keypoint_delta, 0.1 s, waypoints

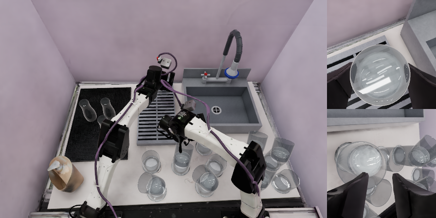R 182 751 402, 59 57 57, 76 -63 -15, 36. L 14 769 718, 35 38 86, 93 0 -38, 70. Camera 934, 1 82 57, 100 -1 0

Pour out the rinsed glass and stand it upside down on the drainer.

R518511507499498503494506502 L498541514459504513536505482
